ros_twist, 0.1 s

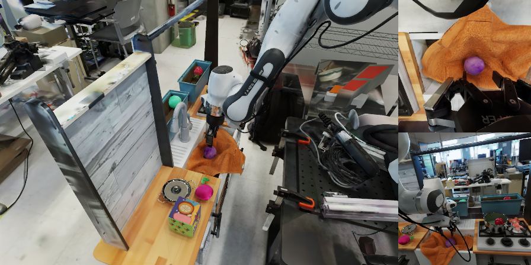R 629 -133 184, 6 0 -100, -2 100 0, 63. Camera 437 581 883, 25 -71 -66, -94 -34 1

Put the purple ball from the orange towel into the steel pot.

twist: {linear: {x: 0.002, y: 0.000, z: -0.003}, angular: {x: 0.00, y: 0.00, z: 0.00}}
gripper: {position: 0.063}
